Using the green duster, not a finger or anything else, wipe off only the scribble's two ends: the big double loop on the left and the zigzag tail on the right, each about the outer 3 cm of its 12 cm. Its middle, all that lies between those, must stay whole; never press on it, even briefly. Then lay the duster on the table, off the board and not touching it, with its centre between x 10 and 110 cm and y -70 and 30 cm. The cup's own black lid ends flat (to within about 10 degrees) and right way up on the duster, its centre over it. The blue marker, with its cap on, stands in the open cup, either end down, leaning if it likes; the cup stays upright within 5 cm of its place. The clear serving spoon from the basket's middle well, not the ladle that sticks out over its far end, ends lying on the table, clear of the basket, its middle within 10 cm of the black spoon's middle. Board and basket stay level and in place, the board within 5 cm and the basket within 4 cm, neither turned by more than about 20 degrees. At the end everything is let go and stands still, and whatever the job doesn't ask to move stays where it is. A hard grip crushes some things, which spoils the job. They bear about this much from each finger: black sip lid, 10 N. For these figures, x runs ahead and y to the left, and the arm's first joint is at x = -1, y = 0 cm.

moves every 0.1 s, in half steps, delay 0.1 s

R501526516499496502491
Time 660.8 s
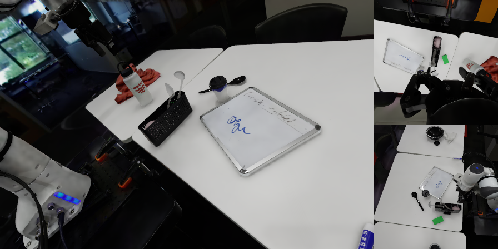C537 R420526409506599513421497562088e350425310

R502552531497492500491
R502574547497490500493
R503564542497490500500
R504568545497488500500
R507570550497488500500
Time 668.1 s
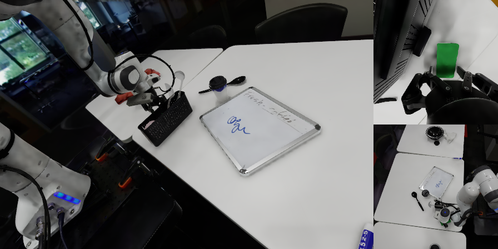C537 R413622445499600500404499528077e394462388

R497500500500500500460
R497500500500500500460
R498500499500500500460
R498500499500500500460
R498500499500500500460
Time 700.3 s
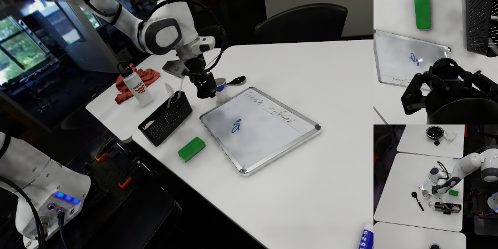C537 R480596408499600497447502585080e411450365

R443518420507496498500
R443520423507496498500
R443522425507496498500
R444522428507496498500
R443524430507498498500
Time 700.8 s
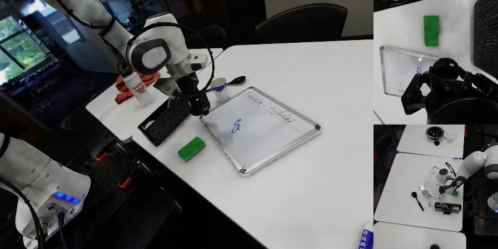C537 R470602393499600496446502584080e410446361

R444524431507498498500
R446524432510498497500
R447524433510498497500
R449526432508498496500
R455524436507498498500
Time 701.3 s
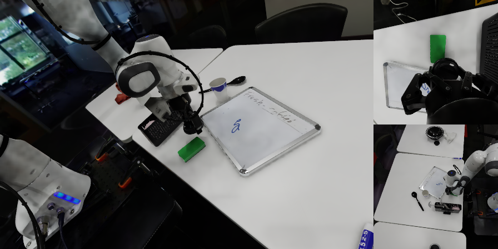C537 R460609379498600497446501584080e412446357

R466516455505498496500
R479524472505498496500
R489530484506498495500
R493536492506498495500
R498540493505498496500
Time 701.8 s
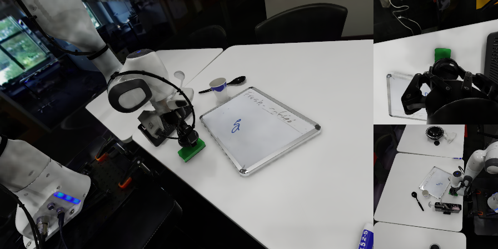C537 R455613372498600498446501584080e414447355

R500536493505498496500
R504532495505498496500
R506528499505500496500
R507526500505500496500
R509526502505498496500
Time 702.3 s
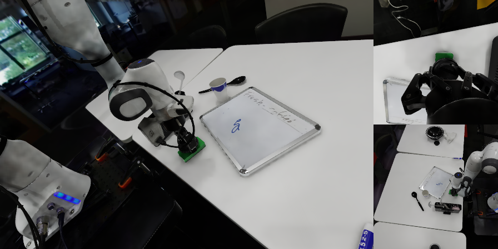C537 R453618370498600498446501584080e418450355

R510526503505498496500
R512520504505498496500
R512516504505498496500
R514512505506498495500
R514508505505498494500
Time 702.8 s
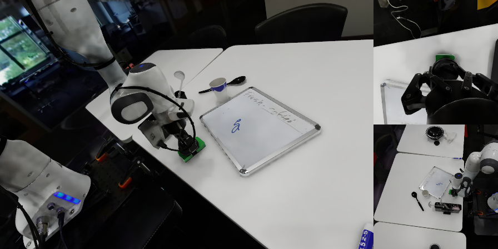C537 R452620369497600498446500584080e419452355

R514508505504500495500
R511508506504500495500
R509508504
R506506502
R504504501
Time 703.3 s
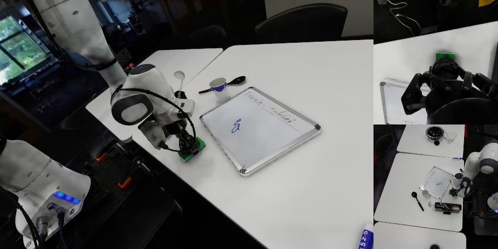C537 R453621370500600499445500584080e420453355

hold
hold
hold
hold
hold
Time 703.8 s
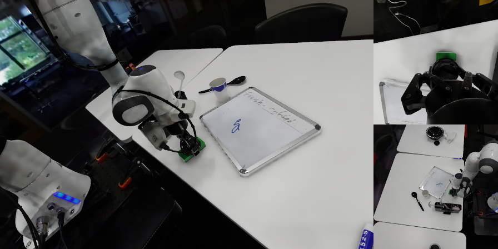C537 R454621370500600500446500584080e421454355

hold
R498498499500500500508
R498498499500500500508
R498498499500500500507
hold
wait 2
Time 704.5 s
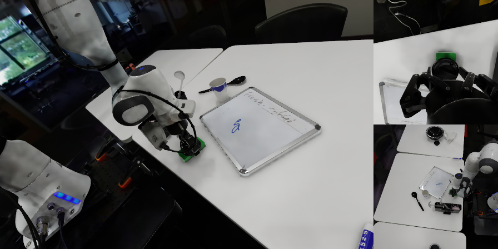C537 R454621370500600500446500584088e420452355

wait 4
R498474499
R498450499
R498426499
R497408498
R514418475496498505460
R532432451495496506460
R539452444495494506460
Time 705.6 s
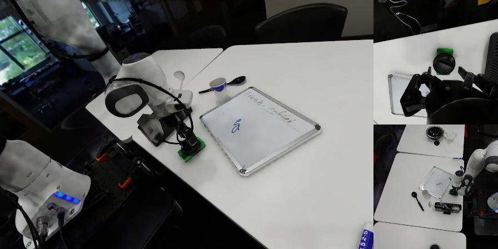C537 R457610369501600500445500584075e415446351

R549472434495494506470
R557486430494494508480
R567494427494492508490
R554496448495494506500
R557500447495494506500
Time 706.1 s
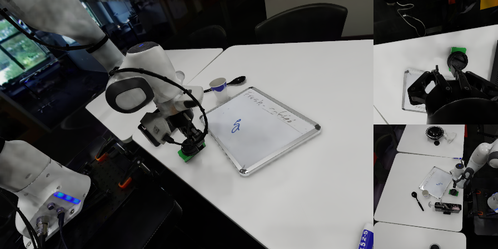C537 R467606357499600499444500583044e415443344

R559504444494492508500
R568506436494492508500
R557510447494494508500
R560510443494494508500
R564512441492492507500
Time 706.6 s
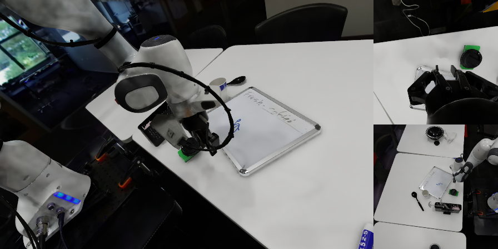C537 R476605348496600498442500581044e418444340

R572512434492492507500
R558512446492492507500
R560512443494492508500
R563512439494492508500
R571510431494492508500
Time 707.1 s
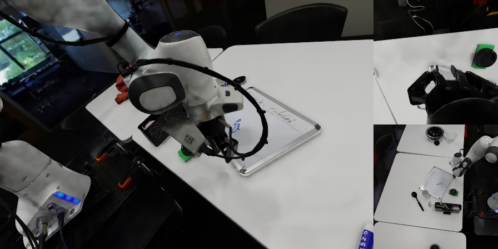C537 R486605338495600496439500579044e422447336

R559510444492494507500
R561510441492494507500
R564512438491492508500
R573512432491492508500
R560512443492494507500
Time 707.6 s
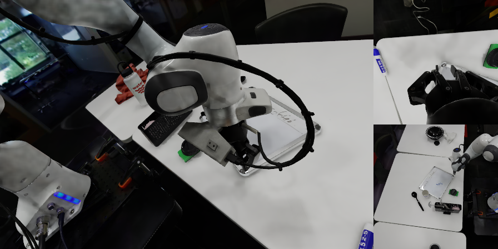C537 R497604328493600494437500578044e426451332

R563512439492494507500
R563512435491492508500
R573512429491492508500
R559510441491494508500
R563512439491494508500
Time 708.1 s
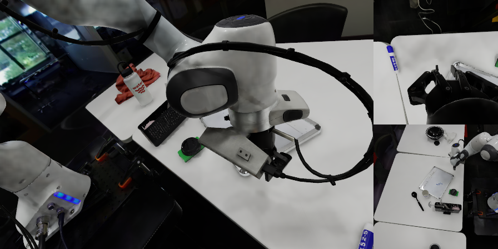C537 R508604318491599493435500576044e430457329

R565512436491492508500
R574512428491492508500
R560512440492494507500
R563512435491494508500
R566512435491492508500
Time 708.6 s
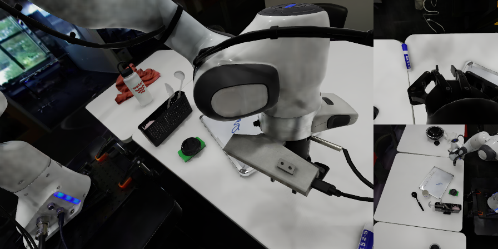C537 R517604308489599491434499575044e434464325

R575512429490492507500
R561512441490492507500
R564514438490494507500
R566514435491492508500
R571512431491492508500
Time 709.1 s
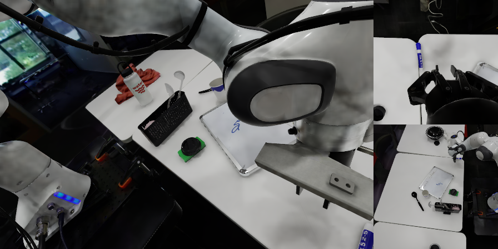C537 R528604299487599489431499573044e439472321

R564512438490494507500
R556518445490494507500
R548524453490494507500
R542526461490494507500
R536526465491494506500
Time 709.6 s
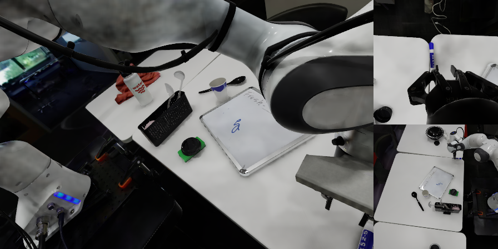C537 R536606290485598488430498571044e442483318

R533522470491494506500
R529518472489496504500
R525516474489496504500
R521514476489496504500
R521514476491496506500
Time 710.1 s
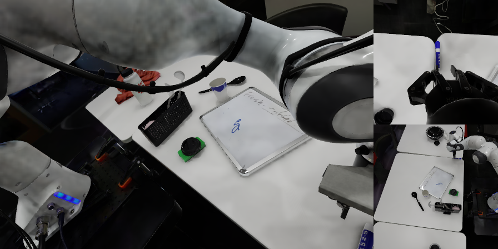C537 R540608287485598487429498570044e444492316

R517512478491496506500
R514510481492496504500
R509508484492496504500
R504506488492496504500
R503504490492498504500
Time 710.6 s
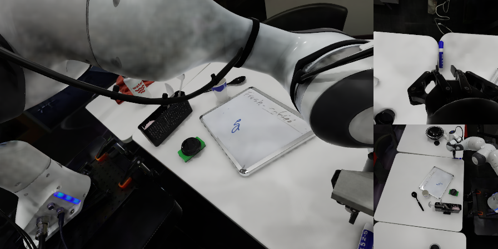C537 R542609285484598486428498570044e444497315

R502504491492498504500
R503504492493498502500
R504502495494500501500
hold
hold
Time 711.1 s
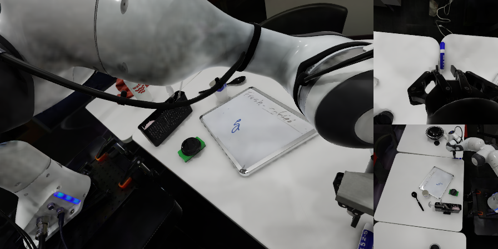C537 R542610284483597484427499568044e444499315

hold
hold
hold
hold
hold
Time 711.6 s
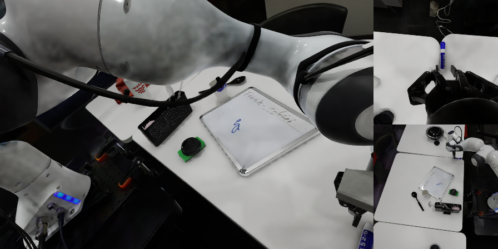C537 R543610284483597483428500569044e444500316

hold
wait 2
R499520502
R500536503
R503546502
R506540502
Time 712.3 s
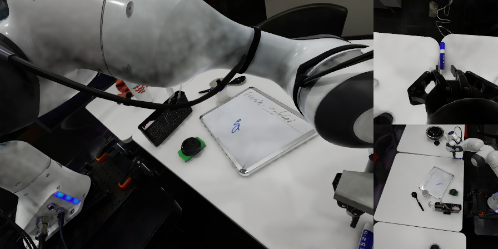C537 R542612284482597483428499569044e444501316

R510536500
R513530500
R513526500
R512524497
R511524496
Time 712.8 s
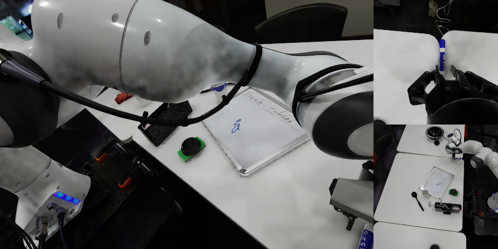C537 R542618285482597482428499569044e444507316

R509524494
R509524494
R508520496
R508514496
R510508497
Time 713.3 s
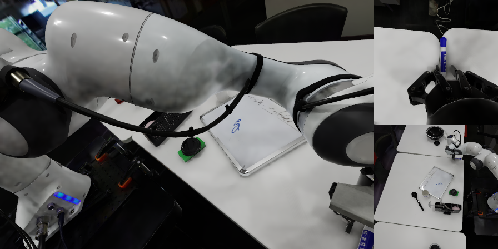C537 R542622285482597482428499569044e444511315

R508504496
R508502496
R505502496
R504504498
R503504502
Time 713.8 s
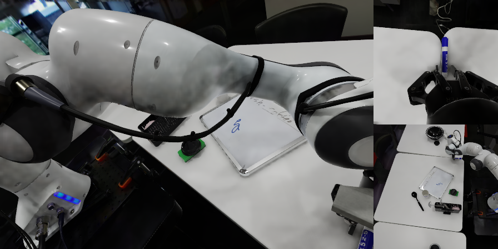C537 R543622284483597482428500569044e444513315

R501502506
R500502507
R500500507
R499498504
hold
